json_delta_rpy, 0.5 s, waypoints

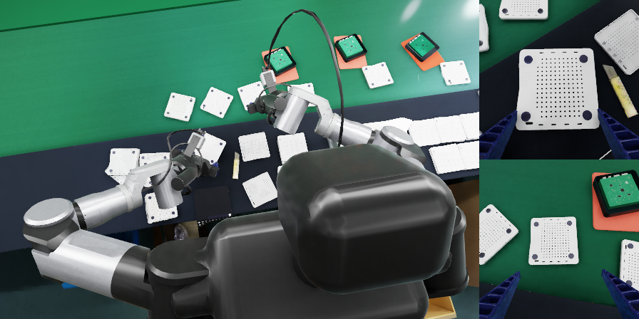R 515 -71 90, 60 11 -79, 18 -98 -1, 103. L 341 185 66, 46 -34 -82, -57 -82 3, 100. Camera 74 106 1022, 24 -5 -97, -17 -99 1

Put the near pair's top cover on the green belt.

{"right": {"position": {"x": 0.0, "y": 0.2, "z": 0.1}}, "left": {"position": {"x": 49.3, "y": 50.4, "z": -0.4}, "rotation": {"roll": 0.6, "pitch": -0.6, "yaw": 8.5}, "grip": 0.87}}
